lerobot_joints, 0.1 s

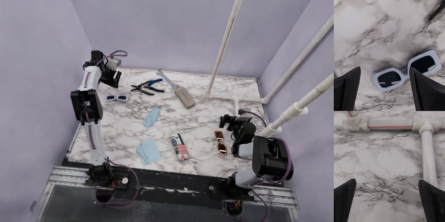R joints -7 89 15 63 -12 0, 371 -313 88, 98 8 -19, 7 -100 -5, 90. L joints 13 134 123 -49 17 30, 541 396 103, 52 -17 -83, -37 -93 -5, 69. Camera -158 10 923, 54 3 -84, 9 -100 2
{"right_j1.pos": -7.1, "right_j2.pos": 89.1, "right_j3.pos": 15.0, "right_j4.pos": 63.0, "right_j5.pos": -11.5, "right_j6.pos": 0.5, "right_grip.pos": 100, "left_j1.pos": 12.9, "left_j2.pos": 133.7, "left_j3.pos": 123.1, "left_j4.pos": -49.2, "left_j5.pos": 16.9, "left_j6.pos": 30.2, "left_grip.pos": 77}

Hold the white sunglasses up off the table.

{"right_j1.pos": -7.1, "right_j2.pos": 89.1, "right_j3.pos": 15.0, "right_j4.pos": 63.0, "right_j5.pos": -11.5, "right_j6.pos": 0.5, "right_grip.pos": 100, "left_j1.pos": 12.5, "left_j2.pos": 133.4, "left_j3.pos": 122.7, "left_j4.pos": -50.8, "left_j5.pos": 17.3, "left_j6.pos": 35.9, "left_grip.pos": 79}
